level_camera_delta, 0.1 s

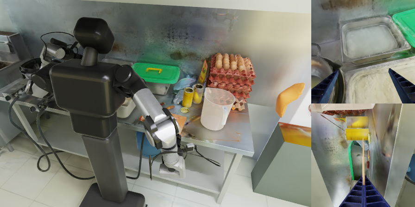R 126 832 805, 21 5 98, -1 100 -5, 3. L -524 610 1330, 40 54 74, 87 3 -49, 103. Camera 886, 0 61 79, 100 0 0

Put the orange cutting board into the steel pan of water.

R499497502502500500497
